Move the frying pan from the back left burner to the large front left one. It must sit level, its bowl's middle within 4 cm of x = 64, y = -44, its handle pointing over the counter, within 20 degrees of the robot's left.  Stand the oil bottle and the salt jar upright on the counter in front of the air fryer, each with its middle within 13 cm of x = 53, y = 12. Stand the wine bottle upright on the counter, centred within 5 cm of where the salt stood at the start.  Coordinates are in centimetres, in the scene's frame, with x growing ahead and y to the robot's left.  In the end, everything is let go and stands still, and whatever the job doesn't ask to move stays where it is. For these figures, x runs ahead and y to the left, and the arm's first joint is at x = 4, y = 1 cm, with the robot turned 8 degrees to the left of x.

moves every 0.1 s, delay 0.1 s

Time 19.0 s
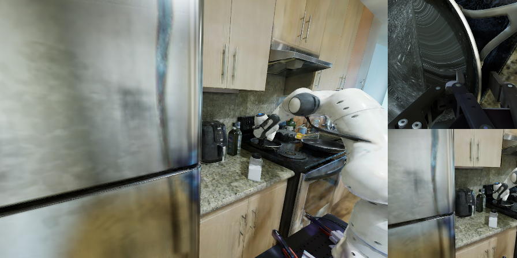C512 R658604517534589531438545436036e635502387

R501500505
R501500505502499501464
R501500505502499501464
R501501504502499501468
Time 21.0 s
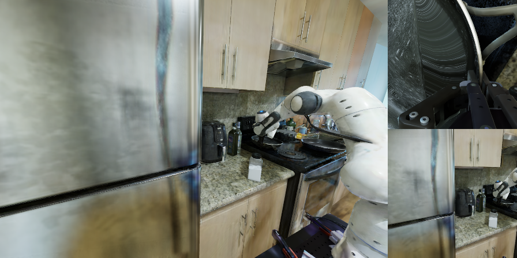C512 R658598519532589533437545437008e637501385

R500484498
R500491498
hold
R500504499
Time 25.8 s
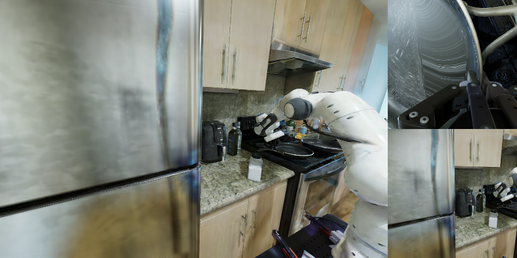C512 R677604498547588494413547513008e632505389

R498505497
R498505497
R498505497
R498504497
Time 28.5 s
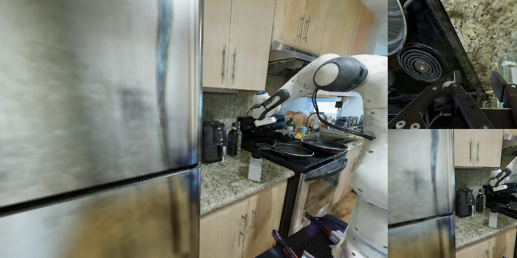C512 R629563497521589541402521504042e630478356

R448463483519485510500
R454468489517486510500
R459473499515486510511
R462476507514486509511
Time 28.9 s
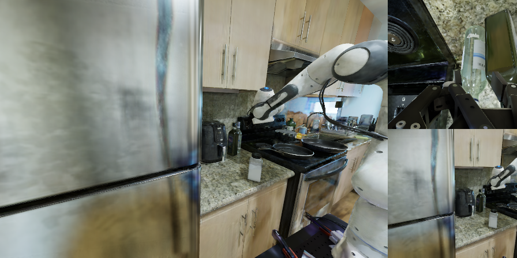C512 R612552494505581558401511493044e631474346

R466480516513486508515
R470483521512488506507
R478489520510491504505
R484492522509493503506
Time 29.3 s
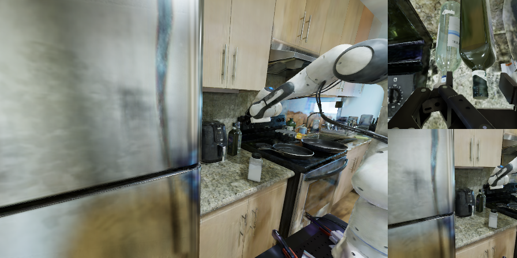C512 R602546498490574567402503482061e630474346

R487493523508494502506
R490492524507494502506
R494492521506495501500
R496492520506496500500
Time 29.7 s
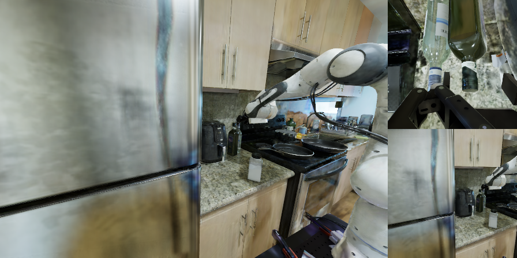C512 R597546502483570570403500476067e629475349

R497492518505497500500
R497493517505497500500
R497493517505497500500
R497493517505498500506
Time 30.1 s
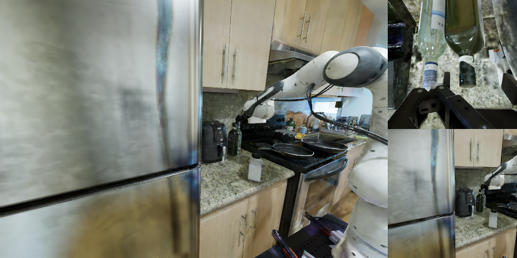C512 R596545505480568571404499473066e629476352

R497494517505498500506
R499494514505498500500
R500495512504499499500
R502495510504499499500
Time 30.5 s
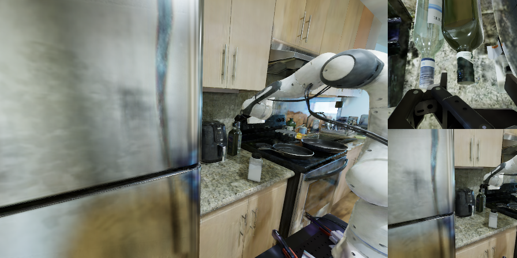C512 R594545507478566571404498472073e628477354

R502494508503500499500
R502494507503500499500
R502494507503500499500
R502496506503500498500
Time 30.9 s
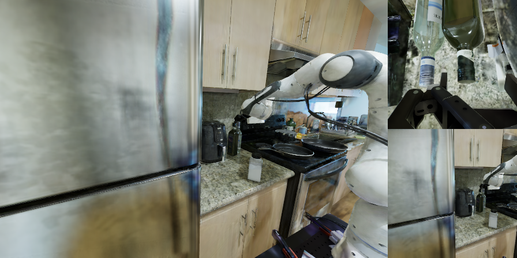C512 R594544508478566572404498472073e628477354

R502498505
R501500503
hold
hold
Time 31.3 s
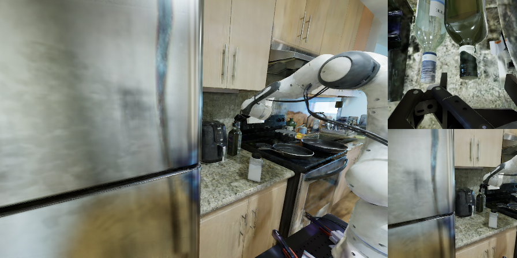C512 R595544509478564573404500472073e628477355

hold
hold
hold
hold
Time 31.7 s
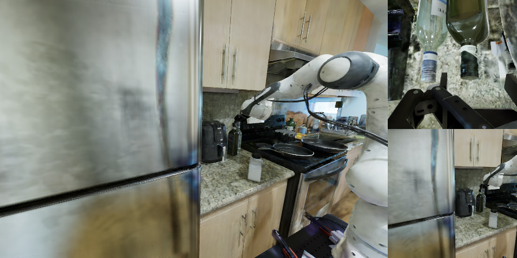C512 R595544509479564574404501471073e628478355

hold
hold
hold
R498507507
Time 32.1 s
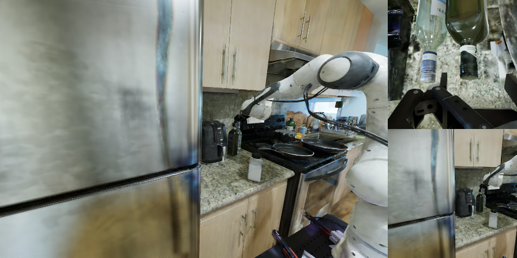C512 R595544509479564574404501471073e628478356

R496515514
R494523523
R492529530
R491529533500500501494
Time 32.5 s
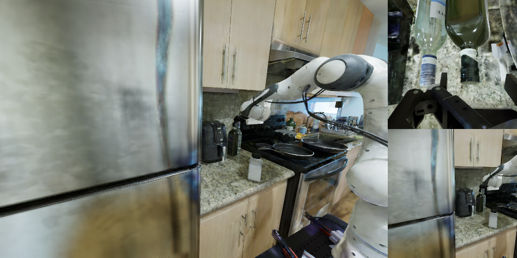C512 R594547512479565573404501472073e627479359

R490526533500499501494
R490521530501499501493
R491516527
R493512522501499500495
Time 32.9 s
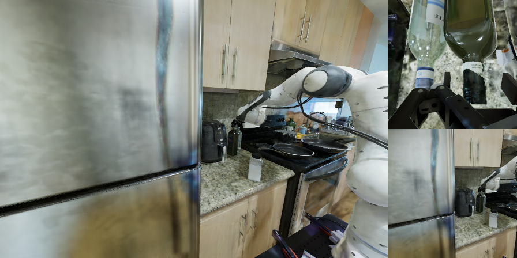C512 R592555519479565573404500472064e626485367

R494510519
R496505514
R497502509
R498500506
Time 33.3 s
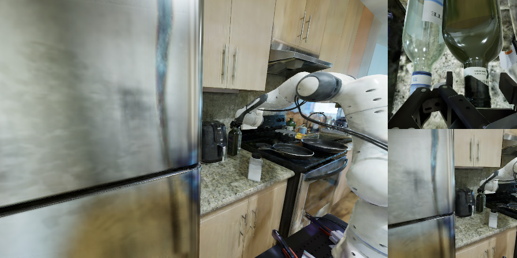C512 R591559524479565573404501471061e625488372

R499500504
R499500503500500501460
R499500502500500501460
R499501502500500501460
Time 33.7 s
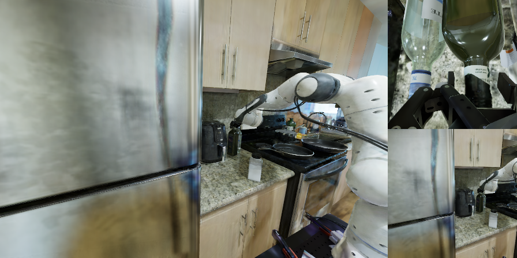C512 R590558525478565573404501471052e625488372

R500501501500500501460
R500501500500500501462
R500500500500500501470
R500494500500500500470
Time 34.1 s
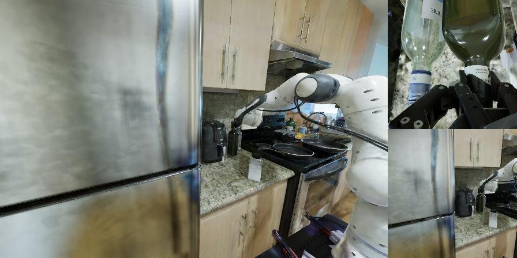C512 R590558525478564573404500471031e625489373

R499489500500500500470
R499480500
R499470500
R499471500
R499471499
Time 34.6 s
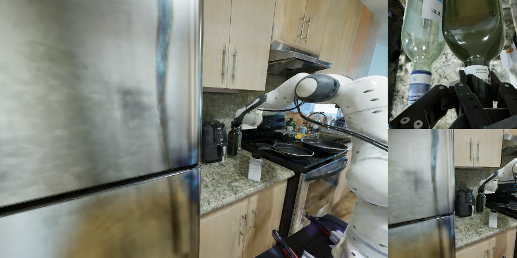C512 R590558525478565573404500471031e625489373

R500471499
R500471499
R500471499
R500471499
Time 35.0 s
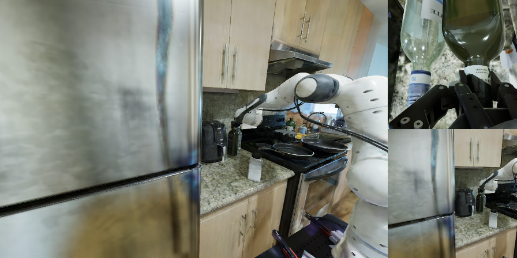C512 R590558525478566572404500471031e625489372

R500471499
R501475499
R501483499
R501493499
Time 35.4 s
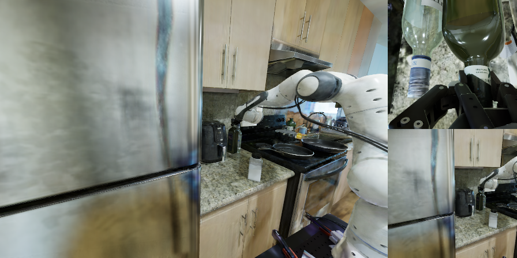C512 R590552525478565573404500471031e624487371

R501502500
R501507500
R500508500
R500506501
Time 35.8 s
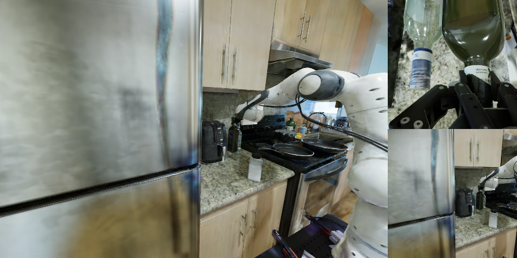C512 R590550525478565573404500471031e625486369

R501504491
R502501481
R503499467
R504496454
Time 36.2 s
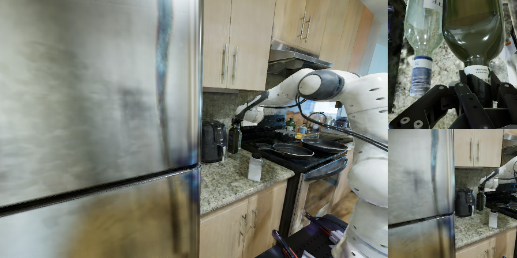C512 R591553523479565573404500471031e625486369

R503493449
R503492444501501501490
R503491441
R503492441
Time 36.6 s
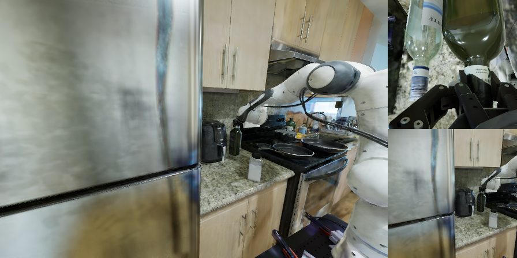C512 R591553514479565573404500472031e626482363

R500493440
R496493439
R494492441501500501490
R490492441501499501490
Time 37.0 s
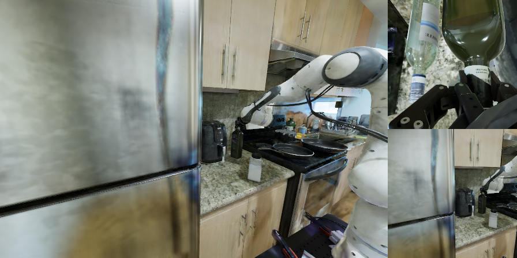C512 R590553498479566572404500472031e627476350

R489491442502498500490
R490490445502497500490
R487490447503496500490
R484490447503495500490
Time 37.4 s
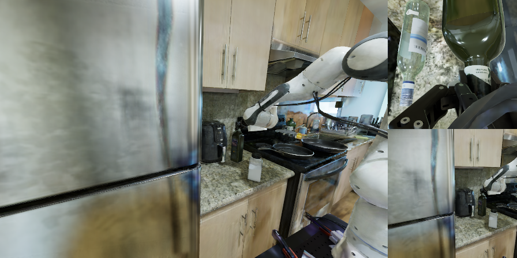C512 R585554483477566571405500469031e629472340

R484489450503495501490
R482489451503495501490
R481489452503494501490
R482488455503494500490
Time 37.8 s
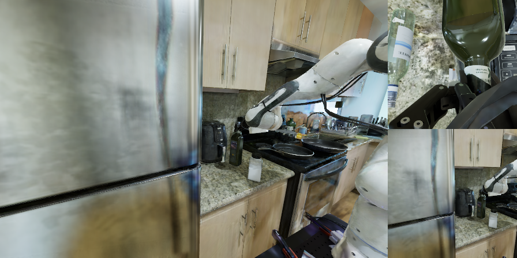C512 R578554470473566570407499464031e631471331

R480488455503493501490
R479488455503493501490
R478488456503492501490
R480488455503492501490
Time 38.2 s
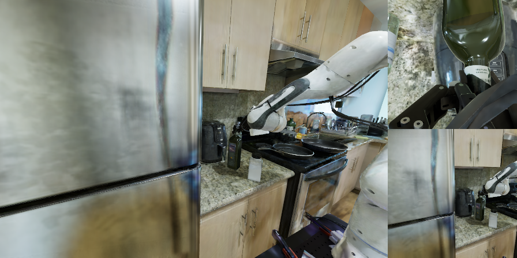C512 R570554457467567567410499457031e633470323

R483487454503492501490
R486487455504493501490
R493487452504493501490
R498487450503494501490
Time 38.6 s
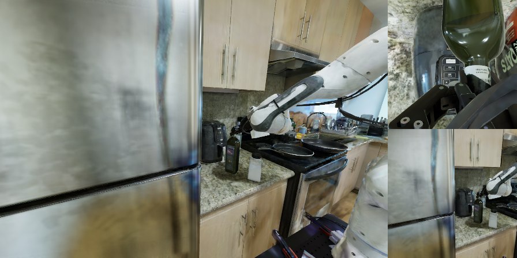C512 R564554446462567564413499450031e637470318

R502487450503494501490
R508487451503496501490
R513487452503497501490
R517490457502498501490
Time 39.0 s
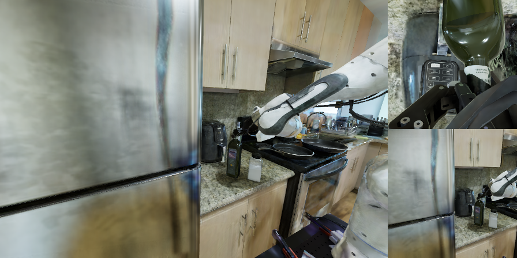C512 R562554432458566562417500444031e644472307

R518492463
R515491473
R511496481503499502490
R507498487503500502490
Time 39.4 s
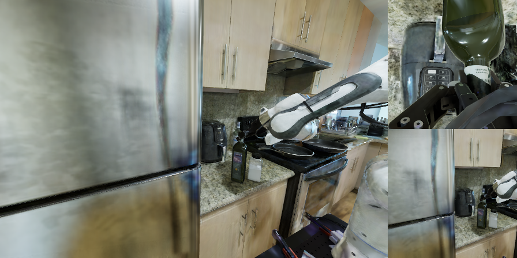C512 R566555422457566562418500443031e650475298

R505499492503500502490e505504492
R503499497503500502490
R502497501504500501490
R501496503505499500490
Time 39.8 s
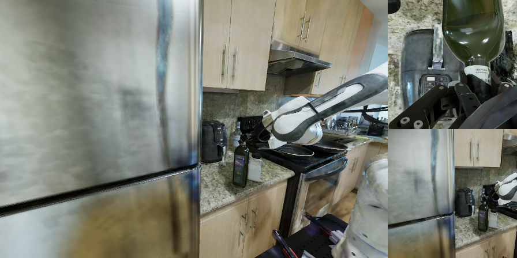C512 R567558419457567560418498443031e652475296

R501499504505499500490
R502502505504499499490
R502504505503500499490
R503504505
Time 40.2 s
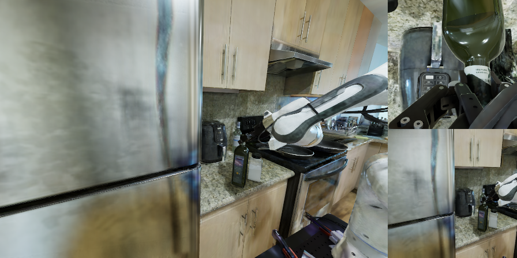C512 R567558419456565561418498443031e653475298

R503504504
R504504504
R504504504
R504504504
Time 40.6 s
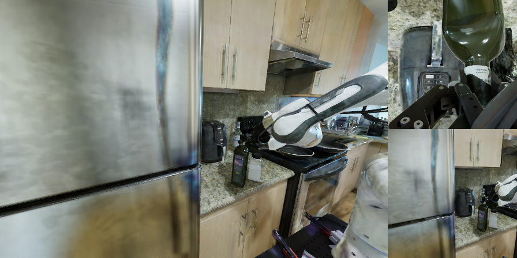C512 R567558419456565562418498443031e653475298

R504504504
R504504503
R503505503
R503504502
